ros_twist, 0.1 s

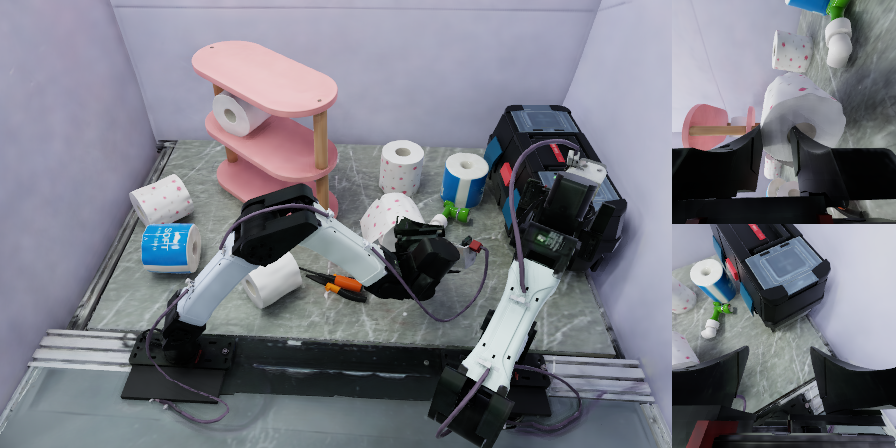R 163 -394 241, 80 -43 -41, -48 -88 0, 87. L 260 -132 134, 99 -8 -11, -12 -19 -97, 32. Camera -520 -30 884, 72 4 -69, 6 -100 0

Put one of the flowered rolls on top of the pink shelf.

right_twist: {linear: {x: 0.000, y: 0.000, z: 0.000}, angular: {x: 0.00, y: 0.00, z: 0.00}}
right_gripper: {position: 0.087}
left_twist: {linear: {x: -0.021, y: 0.010, z: 0.118}, angular: {x: -0.14, y: 0.03, z: -0.14}}
left_gripper: {position: 0.000}
